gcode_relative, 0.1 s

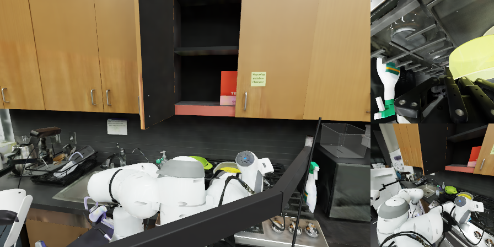R 523 -386 342, 76 -6 -65, 21 96 16, 7. Camera -487 -521 861, 85 48 -22, 49 -87 0

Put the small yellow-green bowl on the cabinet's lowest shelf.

G91 G1 X0.0 Y0.0 Z0.0 A0.0 B0.0 C0.0 S0.2
